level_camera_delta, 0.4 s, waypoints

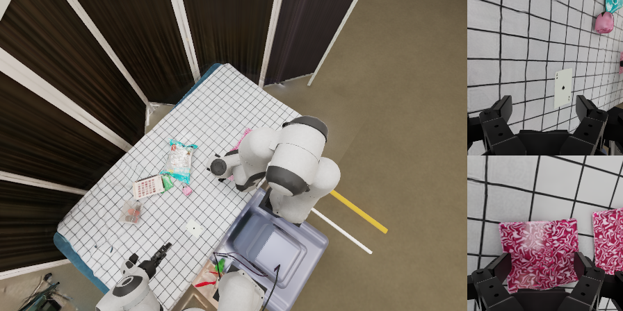R -28 1171 260, 10 98 17, 50 -20 84, 71. L -313 1092 -133, 38 77 52, 45 -64 62, 71. Camera 1190, 0 96 28, 100 0 0

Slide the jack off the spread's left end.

R490485495490500506500 L501500500500501499501
